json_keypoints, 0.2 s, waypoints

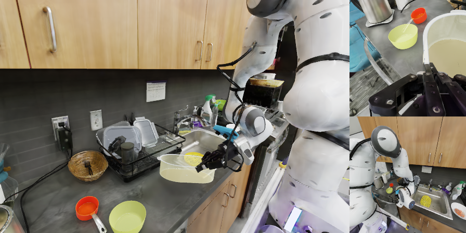R 319 10 148, 44 78 -44, 77 -58 -26, 4. Camera 41 518 547, 60 -73 -32, -76 -65 6
{"arm": {"points": [266.1, -83.5, 200.6, 310.3, 16.9, 150.7, 328.4, 3.2, 144.6]}}

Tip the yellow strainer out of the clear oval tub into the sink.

{"arm": {"points": [278.5, -56.8, 179.1, 322.7, 38.5, 120.3, 339.2, 27.4, 118.0]}}
